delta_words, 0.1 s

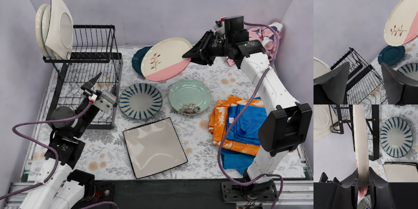R 95 656 599, -72 49 49, 52 85 -9, 13. L -174 614 462, 51 -18 84, 73 60 -32, 54. Camera 964, -2 86 52, 100 2 0

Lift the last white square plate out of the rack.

R right 34 down 20 away 40 tipaway 1 cw 10 close 13 L left 21 away 12 tipnear 10 tipright 5 close 1
